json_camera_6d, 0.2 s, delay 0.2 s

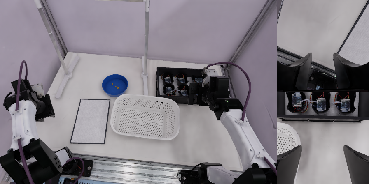R 289 30 811, -2 -22 97, 100 1 2, 78. L -428 114 796, -18 21 96, 92 -30 24, 42. Camera 874, 3 -56 -83
{"right": {"position": [0.289, 0.030, 0.811], "rotation": [0.018, -0.974, -0.225, 1.000, 0.013, 0.023], "gripper": 0.078}, "left": {"position": [-0.428, 0.114, 0.796], "rotation": [-0.341, -0.930, 0.136, 0.922, -0.302, 0.242], "gripper": 0.042}}

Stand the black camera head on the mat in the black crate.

{"right": {"position": [0.288, 0.048, 0.811], "rotation": [-0.001, -0.984, -0.176, 0.999, -0.008, 0.037], "gripper": 0.077}, "left": {"position": [-0.428, 0.114, 0.796], "rotation": [-0.340, -0.931, 0.135, 0.922, -0.302, 0.242], "gripper": 0.041}}
